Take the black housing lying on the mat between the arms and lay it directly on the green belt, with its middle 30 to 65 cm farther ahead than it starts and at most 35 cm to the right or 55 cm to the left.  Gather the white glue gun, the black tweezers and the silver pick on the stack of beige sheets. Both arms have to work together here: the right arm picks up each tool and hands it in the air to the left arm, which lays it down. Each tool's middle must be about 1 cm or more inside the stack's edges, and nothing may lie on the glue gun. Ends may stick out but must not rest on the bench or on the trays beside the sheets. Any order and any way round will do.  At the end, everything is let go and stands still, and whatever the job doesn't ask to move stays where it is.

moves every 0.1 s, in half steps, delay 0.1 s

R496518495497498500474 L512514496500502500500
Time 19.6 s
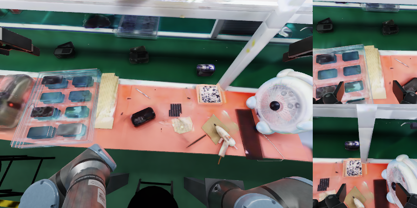C565 R588566314505588547600498493088 L405567322505589545600498493088

R494534489496496501474 L522528493500506500500
R487568480490490500474 L544556485500512500500
R480594472486486501490 L562580478501520502500
R474626462477478500485 L586606470503532500500
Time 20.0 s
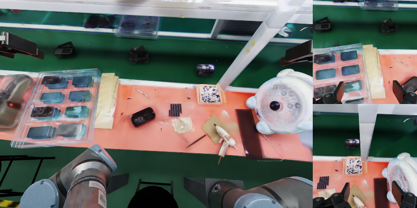C565 R587570313505589545600498495070 L407570321506589545600498491088

R468650454470470501500 L601628463503542500500
R466668448460462498500 L613642459503552500500
R465678443455456498500 L619650456503560500500
R464682442449452494500 L622654454504566499500
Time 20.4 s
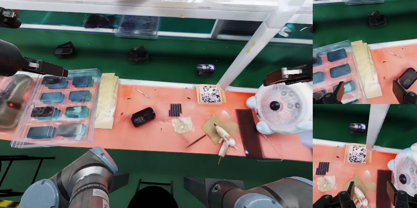C565 R584587308500594535600497506062 L419584317513589545597499475088

R464684439448450493500 L622654454504570499500
R464684439447450488500 L623654453504572499500
R466684438448450486500 L622652454504572499500
R468684441449452484500 L623654453504572499500
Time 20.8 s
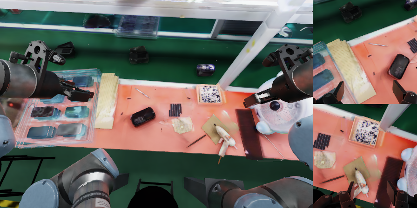C565 R579609301498599514596498527062 L433603311525588540586499449088

R471686441452452482500 L623654453504572499500
R478678446459458484500 L623658455504570499500
R483668450466464483500 L623660458503566498500
R490648459474472487500 L616654466503558498500
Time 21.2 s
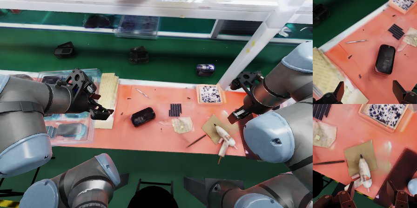C565 R576631294505600494589499546062 L448622306536587533567500426088

R495630465481478489500 L608648472503550498500
R500604474488486494500 L593632482502538499500
R502584480492492496500 L579618490502530499500
R503560488496496498500 L562594497500520500500
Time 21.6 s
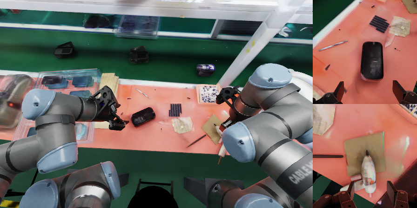C565 R575647290510598486584499554062 L461640303543587525550500413088

R503546490 L548576503500512500500
R503528495 L534556504
R502518496 L524542504
R502510499 L515528503
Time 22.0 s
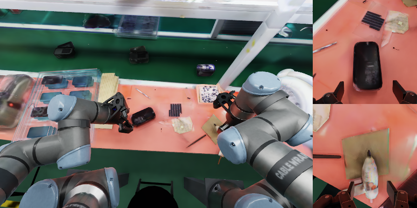C565 R575653289511598484583499555062 L467649303545586522544500410088

R500504500 L510516503
L506510501
L503504500
hold
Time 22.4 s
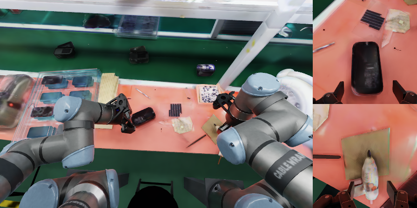C565 R575654289511598484583499555062 L469652304545586522543500410088

hold
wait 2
R497514505 L509510505
R492526512500498500500 L519518511
R493540513 L525526516
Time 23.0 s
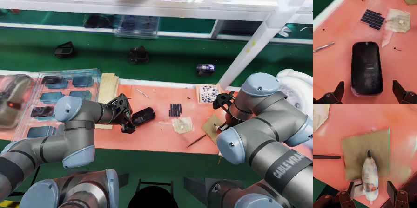C565 R575655289511598484583499555062 L469652304545586522543500410088

R493548513 L531534519500498500500
R496550508 L531538519
R500548503 L531542519
R502540499 L528540516
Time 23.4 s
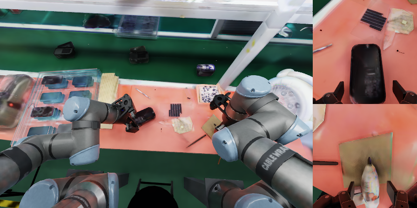C565 R574660290511598484583499556062 L473656306545587522544500410088

R502532496 L524538514
R502522496 L519532511
R502514499 L515526509
R502508499500498500460 L509516505
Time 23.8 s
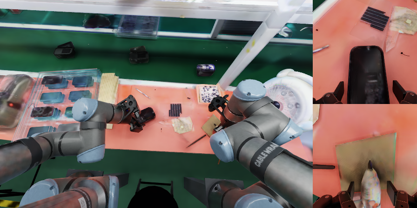C565 R574664290511598484583499556062 L476661307545587522544500410088

R500504500500498500460 L505510503
R500502500500498500460 L502504503500500500460
L502502503500500500460
R500500500500500500460 L500500503500500500460
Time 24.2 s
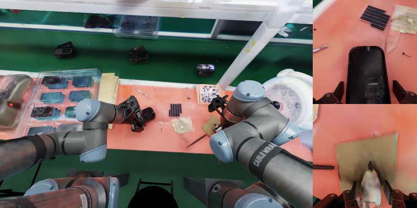C565 R574665290511598485582499557043 L476663307545587522544500410088

R500500500500500500465
R500500500500500500466 L500498503500500500460
R500500500500500500466 L500498503500500500460
R500500500500500500466 L500500500500500500460
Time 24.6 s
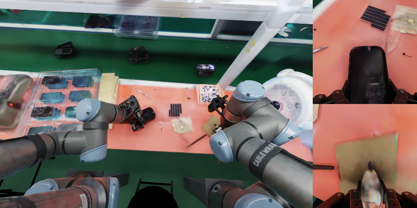C565 R574665290511598485582499557035 L477663308545587522544500410070

L500500500500500500460
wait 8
R500482500 L500482503
R500466500 L498464507
R498434501500504500490 L486446524500494500490
R494406505500506500490 L472434542500490500490
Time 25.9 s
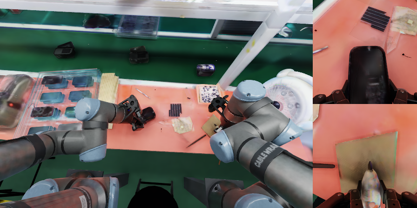C565 R575663290511598484582499557035 L476661308545587522544500410070

R476386512500514500490 L448440572500476500490
R463374517501520502490 L427450597500466500490
R434384530501528502490 L406466619500452500490
R413394539501536502490 L391480636500442500490
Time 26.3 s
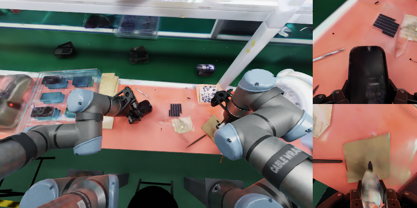C565 R572651291511598484585499553034 L471654315543587526551500414070

R385420551500544500490 L383490642500432500490
R365442562500552500490 L380494647500424500490
R347462568500558500490 L380498647500420500490
R338476573500562500490 L380498647502418499490
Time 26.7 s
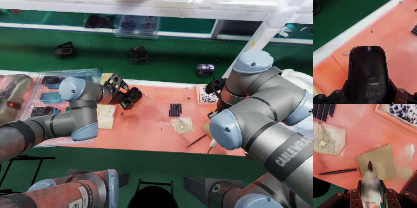C565 R560641297508598482593499537034 L458652332534587536572500431069

R334484574500564500490 L380500647502418499490
R331490576500566500490 L379500650502418499490
R329492578500566500490 L387502657500422500490
R328492579500566500490 L395504666500424500490
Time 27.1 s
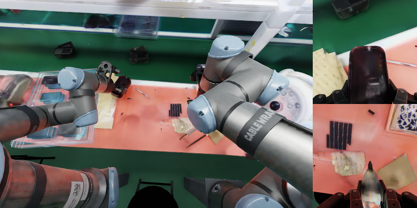C565 R541639306503598481599499512034 L444652350520587546591500459069

R329492578500560500490 L415508678500434500490
R331492576500556500490 L433512692500444500490
R341494571501548502490 L452516697502462499490
R352494567501540502490 L467520698500476500490
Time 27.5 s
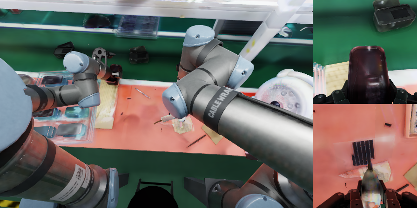C565 R520638315499598481599499486034 L432653371506587550599500487069

R373494558501530502490 L477530680500486500490
R389494550500522500490 L485538663500494500490
R413496539500514500490 L490548628
R430496531500508500490 L495554599
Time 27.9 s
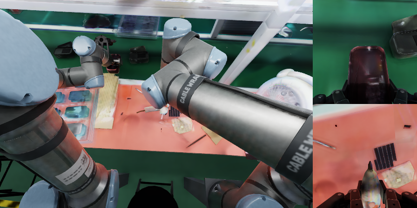C565 R505637322496598482596499472034 L429656393503586550600500494069

R449498523 L497552567
R463498517 L499548544
R474498513 L500536528
R483498508 L501530517
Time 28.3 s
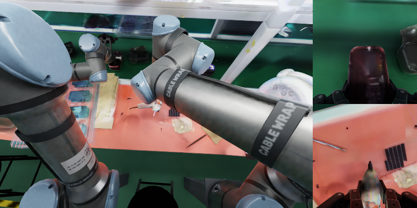C565 R498637325495598482595499470034 L428662403503586550600500495069

R491498505 L500520510500500500519
R494498502 L501512504500500500519
R496498501 L501506504500500500519
L501504502500500500519
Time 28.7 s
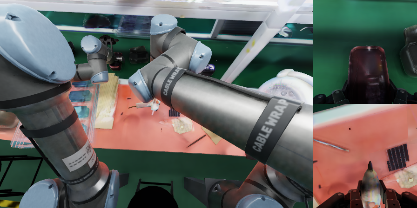C565 R497637326495598482595499470034 L428664404503586550600500495070

L501502502500500500517
hold
hold
hold
